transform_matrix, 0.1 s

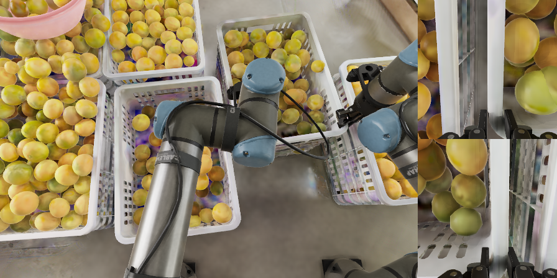R 510 -252 275, -9 -1 -100, 13 -99 0, 21. L 460 77 282, -8 -2 -100, 14 -99 1, 21. Camera 256 190 958, 29 -1 -96, -2 -100 1
right matrix: 0.988 0.126 -0.088 0.510 0.126 -0.992 -0.013 -0.252 -0.089 0.002 -0.996 0.275; gripper: 0.021
left matrix: 0.987 0.141 -0.075 0.460 0.140 -0.990 -0.021 0.077 -0.078 0.011 -0.997 0.282; gripper: 0.021

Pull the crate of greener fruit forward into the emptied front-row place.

right matrix: 0.988 0.127 -0.090 0.504 0.127 -0.992 -0.014 -0.253 -0.091 0.002 -0.996 0.276
left matrix: 0.987 0.140 -0.079 0.459 0.139 -0.990 -0.021 0.076 -0.081 0.010 -0.997 0.282
